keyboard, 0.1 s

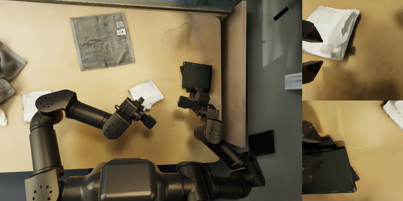R 390 997 67, 10 90 43, 21 -44 87, 39. L 71 1003 -11, 16 97 18, -64 24 -73, 40. Camera 1062, 14 99 1, 99 -14 0

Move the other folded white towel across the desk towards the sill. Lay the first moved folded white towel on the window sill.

R> a6 r12 w1 i3 q2 j3 z6 L> a16 r10 s2 j1 z6
